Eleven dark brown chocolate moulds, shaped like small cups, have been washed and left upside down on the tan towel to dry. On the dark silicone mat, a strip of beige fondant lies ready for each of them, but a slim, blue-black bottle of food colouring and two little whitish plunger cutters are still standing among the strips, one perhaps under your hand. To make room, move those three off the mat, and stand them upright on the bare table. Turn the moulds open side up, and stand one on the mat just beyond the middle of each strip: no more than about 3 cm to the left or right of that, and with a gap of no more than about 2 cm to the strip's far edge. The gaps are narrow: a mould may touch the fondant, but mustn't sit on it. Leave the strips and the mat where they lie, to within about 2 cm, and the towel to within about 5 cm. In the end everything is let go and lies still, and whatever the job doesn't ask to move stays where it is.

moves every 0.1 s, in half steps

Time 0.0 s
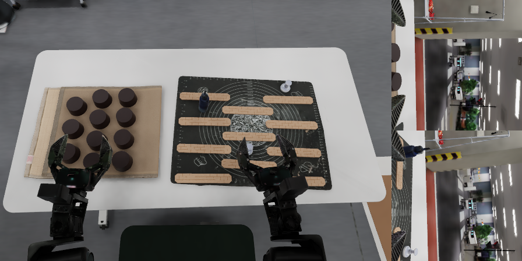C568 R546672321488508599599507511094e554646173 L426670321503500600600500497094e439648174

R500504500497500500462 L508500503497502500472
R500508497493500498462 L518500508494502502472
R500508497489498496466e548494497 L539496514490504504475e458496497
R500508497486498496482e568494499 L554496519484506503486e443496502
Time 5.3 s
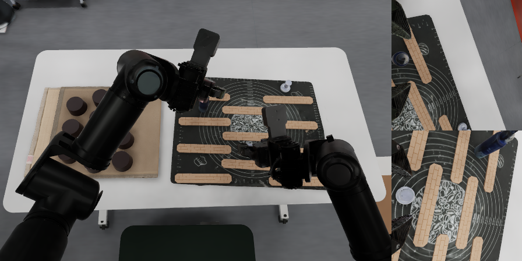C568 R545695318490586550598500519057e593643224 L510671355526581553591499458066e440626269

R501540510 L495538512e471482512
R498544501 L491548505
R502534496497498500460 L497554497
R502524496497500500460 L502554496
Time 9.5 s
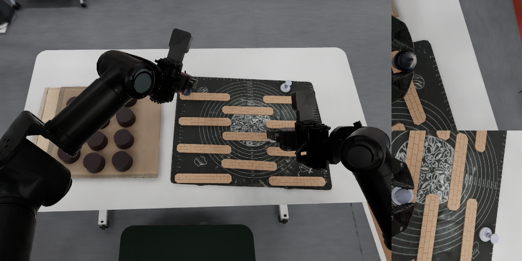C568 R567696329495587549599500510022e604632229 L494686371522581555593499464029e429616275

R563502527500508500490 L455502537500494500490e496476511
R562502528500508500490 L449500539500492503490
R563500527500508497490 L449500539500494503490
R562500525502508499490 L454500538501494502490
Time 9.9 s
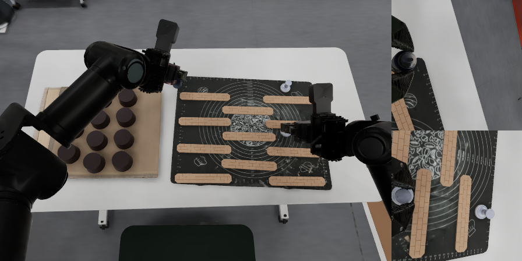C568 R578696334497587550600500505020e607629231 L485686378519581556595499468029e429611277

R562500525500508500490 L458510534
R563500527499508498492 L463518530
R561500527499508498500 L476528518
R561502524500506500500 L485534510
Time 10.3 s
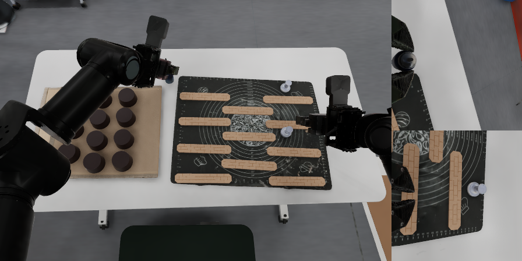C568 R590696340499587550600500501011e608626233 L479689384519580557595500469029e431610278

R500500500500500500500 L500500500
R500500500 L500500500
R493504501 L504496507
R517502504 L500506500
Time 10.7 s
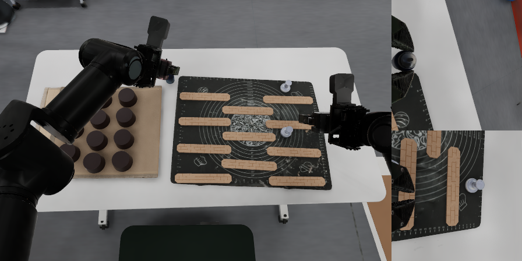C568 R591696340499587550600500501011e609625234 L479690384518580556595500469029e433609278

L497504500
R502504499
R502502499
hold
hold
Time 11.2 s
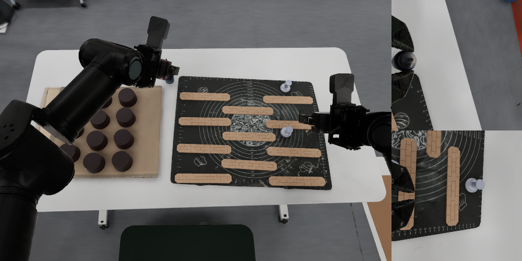C568 R591696340499587550600500501011e609625234 L479690384518581556595500469029e433609278

R502502499500502500540 L497502497
R497502497501502502540 L495504497
R492500497501500502536 L495508497
R489500496500498500518 L496510498
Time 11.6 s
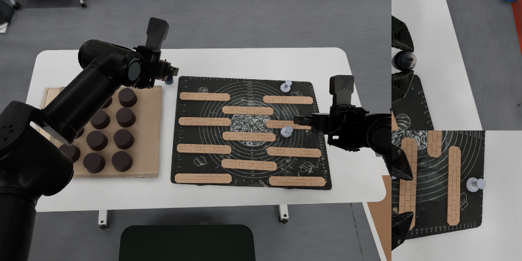C568 R591696340500586550600500500051e609626233 L478691384518581556595500469029e433610278

R490498498500498500508 L499512498
R489500496 L496514498
R490500495 L500514497
R490500495 L499512498
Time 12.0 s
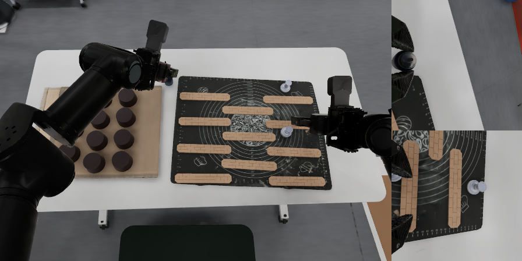C568 R590696339499586550600500501055e609626233 L478693384518580557595500469029e433611278

R492498497 L502508499502500499537
R489498496 L500508497500500500537
R489500496501498502500 L497504497500500500531
R489500496 L497500500500500500514
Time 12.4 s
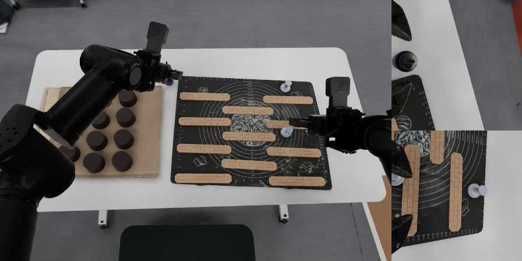C568 R588697339498586551600501502055e608626232 L478694384519580557595500469063e433611278

R493500495 L497486500500500500505
R495498497 L499472498
R492498497 L501444502
R490498498503498500500 L503428503
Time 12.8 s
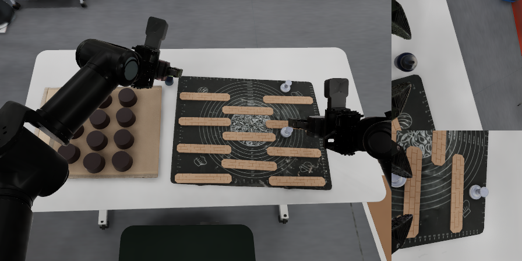C568 R587697338498586551600501502055e608627232 L478687383518581556595500469065e430609278

R490498498 L501418504502502499514
R493500495 L498420501500504500514
R495498497 L488432492498510501512
R492498497 L481444482498512501505
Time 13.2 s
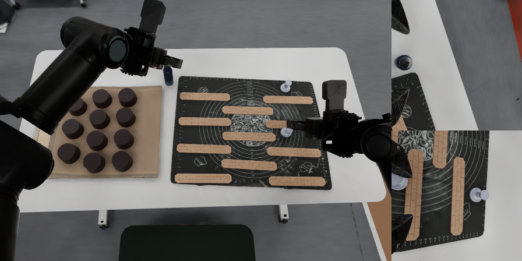C568 R586697337499586552600500503055e608627230 L477674381520581555594500465079e424604279

R492498497 L465466469498512501500
R492498497 L462480459497514500500
R490498498501498502500 L456494453496516501500
R489498496 L458498452497516503500
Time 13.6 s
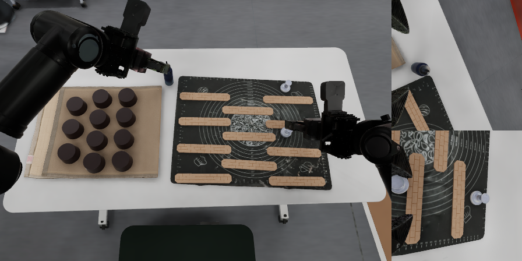C568 R584697336497586552600501503055e608627230 L469670373525583551590500455079e412602275

R493500495 L456502450495514504500
R495498497 L455504452495514504500
R493498498502498499500 L460502455497516503500
R492498499 L462502459497514503500
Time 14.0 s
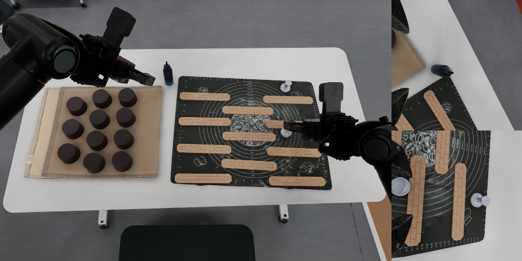C568 R583697336497585552600501504055e608628229 L460671364529584545584500446079e402601270

R496500498 L476500476497508503500
R496500498 L481498482497510503500
R495500497 L483498478497512503500
R496498498 L481500485500508503500
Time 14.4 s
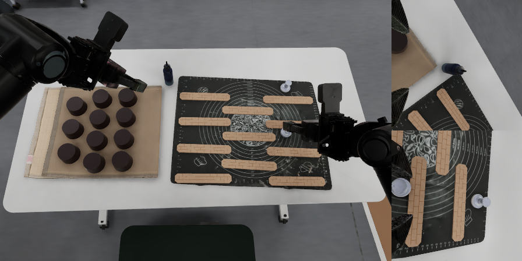C568 R583697336498585552600500504055e608628229 L456671360531586542581500441079e397599268

R493498498 L489502488498508501500
R493498498 L488502486498510501500
R493500498 L488500492498506501500
R496500498 L491500492
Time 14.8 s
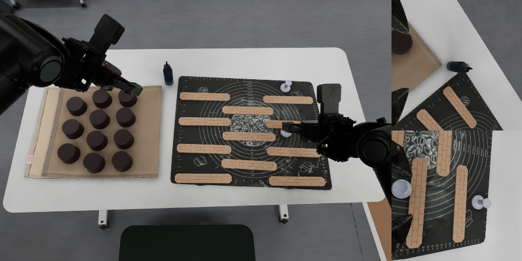C568 R582697335498585552600500504055e608628229 L454671358532586539578500437079e395598267

R496498498 L492502491
R493498498 L489504491
R492498499 L495506491
R492500497 L498510494
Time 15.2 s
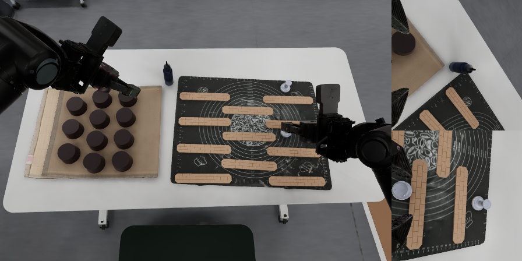C568 R581697335498585552600500504055e608628229 L453672357532586539578500437079e394598266

R493500495 L499514496
R495500497 L497512497
R497498500 L497506497
L497502497
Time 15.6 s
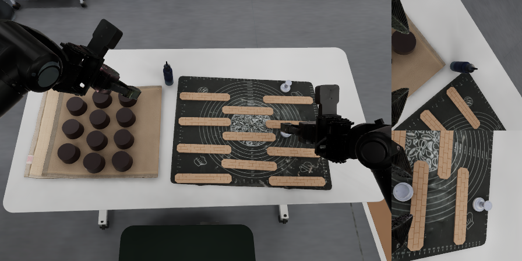C568 R581697335498585552600500504055e608629228 L453673356532586539577500437079e394599265

L497502497
hold
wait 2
R496510501
R491518502
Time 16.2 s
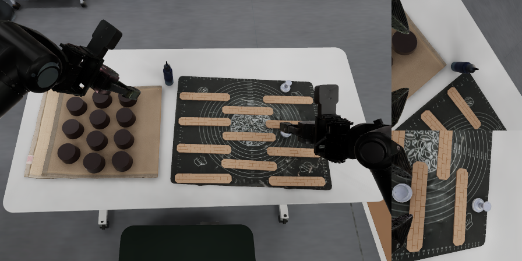C568 R580697335497585553600500504055e608629228 L453673356532586539578500437079e394599265

R494528500
R497530500
R500526497500500500460
R500520497500498500460
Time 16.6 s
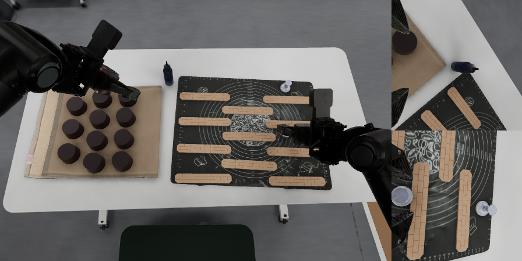C568 R579702335497585553600501505048e606630228 L453673356532586539578500437079e393599265

R503512497499500498463
R506506498499500498481
R503502500500500500490
R504500499500500500490
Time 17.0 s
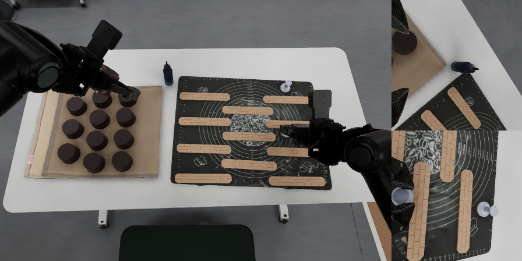C568 R579703335497585553600501505021e606630228 L453673356532586539578500437079e393599265

R504486499499500498490
R504470499
R501464504
R504468505
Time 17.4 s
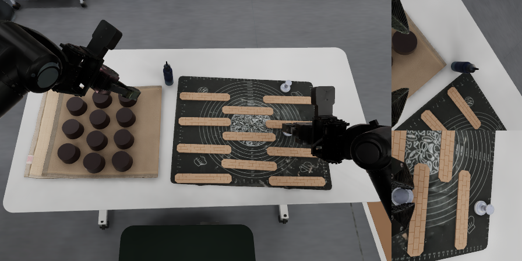C568 R579699335497585552600500505021e607629229 L453673356532586539578500437079e393599265

R501482502
R503490503
hold
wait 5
R510500505 L495502494
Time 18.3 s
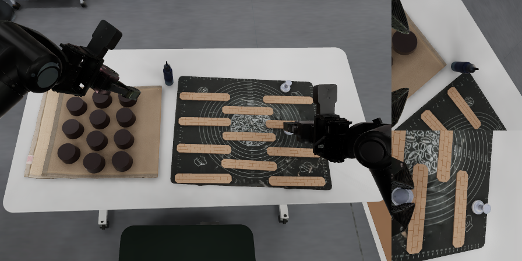C568 R579696335497585552600501505021e607629229 L452673356532586539577500437079e393599265

R516500510500502500490 L487502488
R537502518502506499490 L479502479
R545504524500506500490 L476502476
R554504525499506498490 L475504474
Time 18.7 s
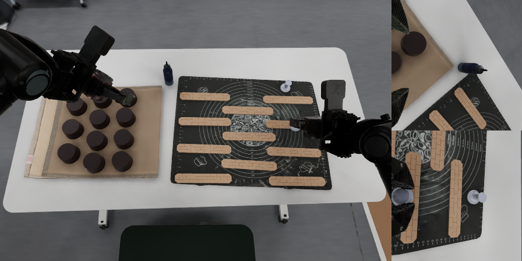C568 R586696339498585553600501502021e608627231 L448674351532586539578500437079e389599261

R553502528499506498490 L476502473
R552502526500508500490 L475502471
R552502526500508500490 L475502471
R552502526499506498490 L475504471
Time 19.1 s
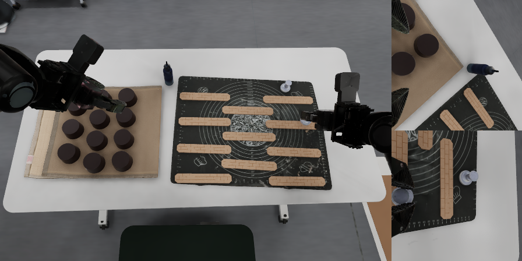C568 R595696343500585553600501498021e609625234 L443674346532586539578500437079e384598256

R553502528500506497490 L476504473
R552502526502506499490 L476502473
R551504525500506500490 L475502471
R554502525499508498490 L475502471
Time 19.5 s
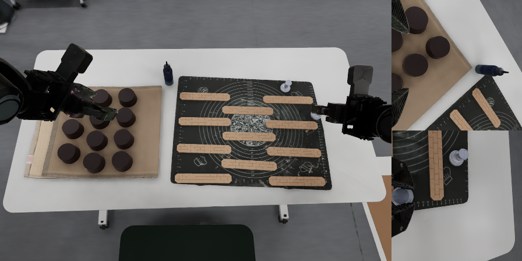C568 R605696349502585553600501495021e609622238 L438675341532586539578500437079e379597250

R553500528499508498490 L475504471
R549502529500506500490 L476504473
R548504527500506500490 L475504471
R545512524 L475504471
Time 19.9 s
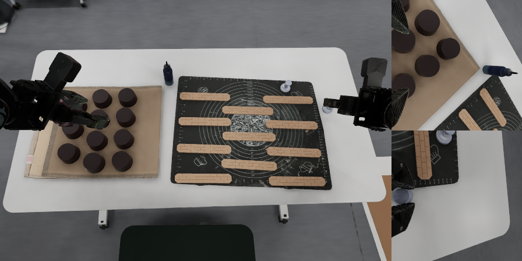C568 R615696354505585553599500490021e608619244 L432675335532586539578500437079e375596244

R541518523 L474506470
R525530513 L474506470
R511536504 L474508470
R499532498 L474506470
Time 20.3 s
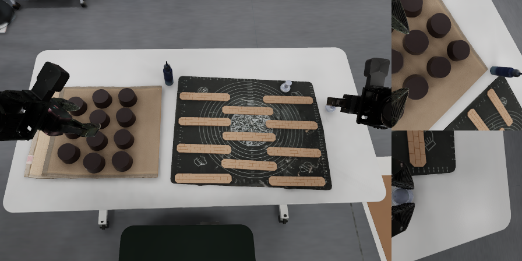C568 R621701358506585553599500489021e606618249 L427676330532586539578500437079e371593237

R500522497 L474506470
R500512500500502500536 L472506471
R499508498500502500536 L474508470
R497506500500500500529 L474508470
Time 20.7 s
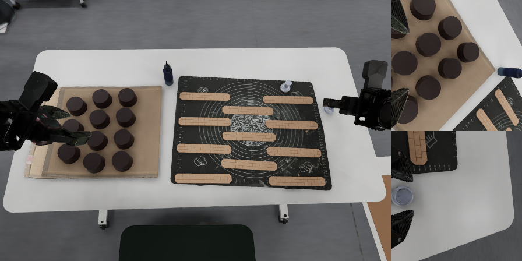C568 R621703358506585553599500488048e605619249 L421676323532586539578500437079e368590230

R497504500500500500512 L475506469
R497488500 L474506470
R497474500 L474508470
R488466508 L474508470
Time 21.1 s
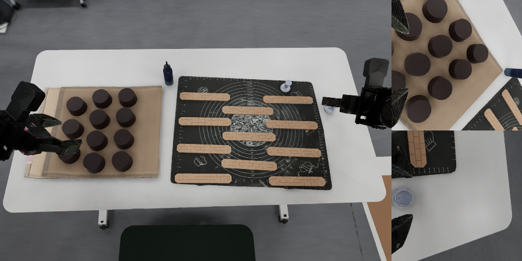C568 R621700358506585552599500488055e605618249 L415677318532586539578500437079e366587223

R481466514 L475506469
R460476524503498500500 L474506470
R450488531506496500500 L472506468
R441498530510494502500 L472508468
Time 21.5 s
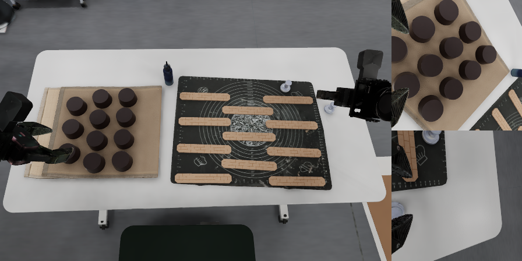C568 R615696361506584554599500489055e604619250 L411678313532586540578500437079e365584217

R447500531514494501500 L475508469
R446504526514494501500e482532489 L475508469
R446506526514494498500e478532490 L472506468
R444504528516492500500 L472506468
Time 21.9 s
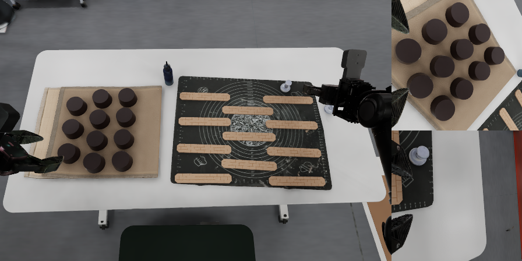C568 R604695368504578563600501493055e601624249 L405678307532586540578500437079e365581211

R449504526516492500500 L475506469
R450506525513494499500 L475508469
R450506522513494499500 L474508470
R469504514508496501500 L484506479
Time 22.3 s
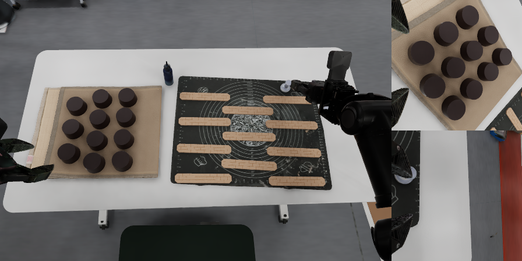C568 R594695374501570572600501498055e598628248 L399679301532586539578500437079e365577206

R477508507507494499500 L486504481
R476504513511494498500 L484504479
R477508504507496499500 L484506482e502482493
R479506503507496499500 L487506485e500484497
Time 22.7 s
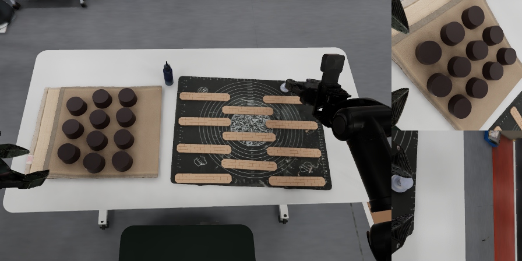C568 R590695376499565576600500501055e597630246 L397680298532586539577500437079e365575203

R482500510510494499500 L485504486
R484506503506496500500 L486502491
R490508501 L489502491
R487506503 L488504489
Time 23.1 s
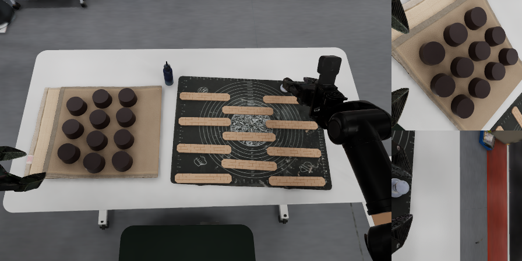C568 R587695378498562578600500503055e596631246 L395679296532586539577500437079e365573202

R485504508 L485504486
R487504506 L485504486
R487502506502498499500 L487504488
R490502504 L489504491
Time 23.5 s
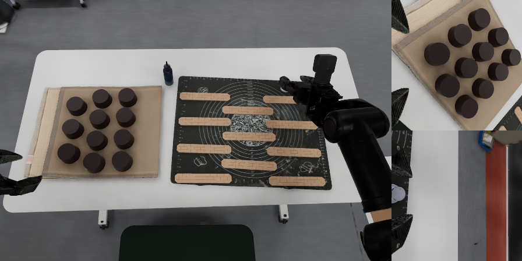C568 R585695379497562579600500503055e594631247 L393680294532586539578500437079e366572201

R494504502 L495504494
L497504497
L497502497
L496502498
hold
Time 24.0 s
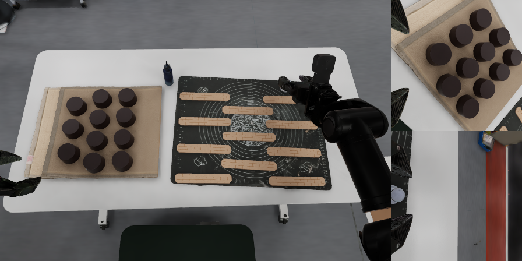C568 R585696379497562579600500503055e594632247 L393680294532586539578500437079e366571201

hold
hold
hold
R499508498 L504506507
R499518498 L508510515
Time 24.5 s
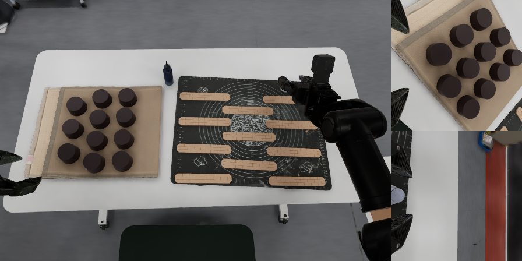C568 R584696380497561579600500504055e594632247 L393681294532586539577499437079e366573202

R499530496 L512516526
R500536494 L513520536
R500528494498502501460 L517520541
R500518497498502501460 L514520541501498502500
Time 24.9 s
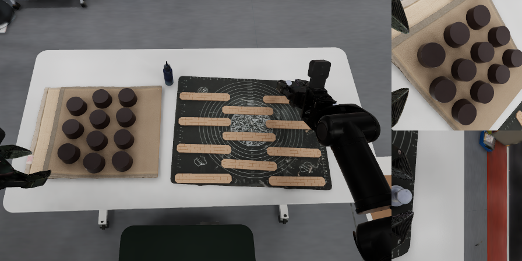C568 R584702379497561579600500503038e592633248 L396686300532587539578500437079e365578208

R500508500500500500463 L514520541
R502504499500500500482 L517518541
R502500499500500500490 L517520541500498500500
R502500499500500500490 L514520541
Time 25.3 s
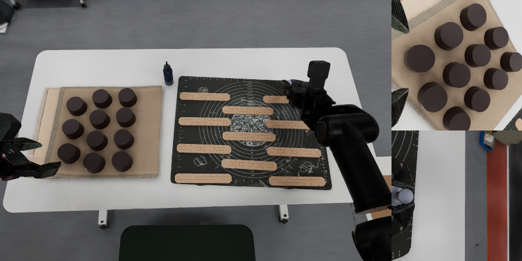C568 R584702379497561579600500503021e592633248 L399691307531587538578500438079e365584214

R502488499500500500490 L515520535502498499500
R502478499 L509520529
R503462500 L506518522501498502500
R503460500 L503516513
